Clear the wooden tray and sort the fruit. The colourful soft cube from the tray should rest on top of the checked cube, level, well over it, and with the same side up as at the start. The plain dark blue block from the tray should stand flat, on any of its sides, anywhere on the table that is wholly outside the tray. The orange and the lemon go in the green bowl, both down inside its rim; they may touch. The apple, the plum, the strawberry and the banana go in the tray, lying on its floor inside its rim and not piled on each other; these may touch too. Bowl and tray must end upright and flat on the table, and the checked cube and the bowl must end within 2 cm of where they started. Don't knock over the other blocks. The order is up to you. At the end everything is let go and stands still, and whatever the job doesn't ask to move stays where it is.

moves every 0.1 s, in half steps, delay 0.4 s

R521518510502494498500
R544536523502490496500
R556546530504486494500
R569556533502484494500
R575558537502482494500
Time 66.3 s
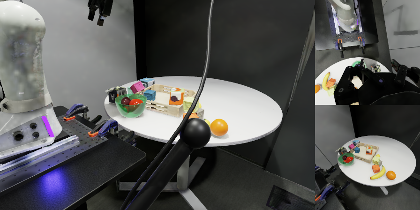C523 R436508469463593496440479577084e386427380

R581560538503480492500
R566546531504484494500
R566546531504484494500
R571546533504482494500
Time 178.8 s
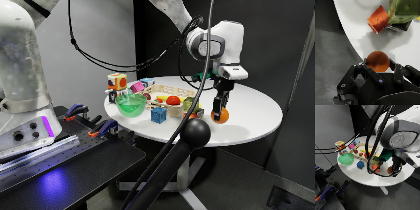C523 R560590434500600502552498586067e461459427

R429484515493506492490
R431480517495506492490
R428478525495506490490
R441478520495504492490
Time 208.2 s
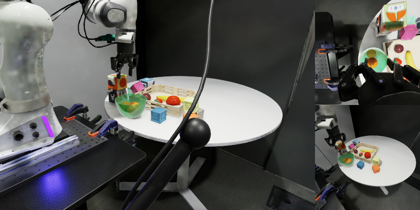C523 R460566486490599510569500572063e411425410

hold
hold
hold
hold
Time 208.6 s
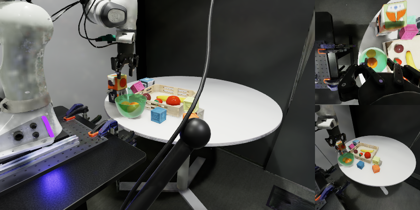C523 R460567486490599509569500572063e411426411

hold
hold
hold
hold
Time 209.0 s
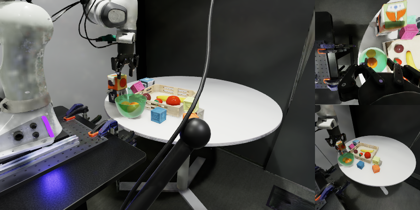C523 R460567486490599509569501572063e411426411

hold
hold
hold
hold
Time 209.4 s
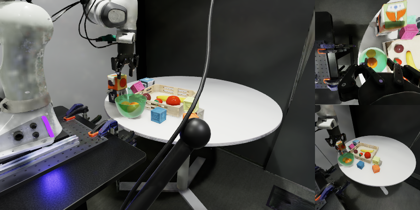C523 R460567486490599509569501572063e411426411

hold
hold
hold
hold
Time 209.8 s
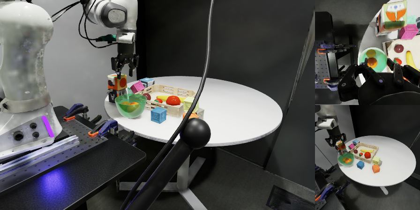C523 R460567486490599509569501572063e411426411

done
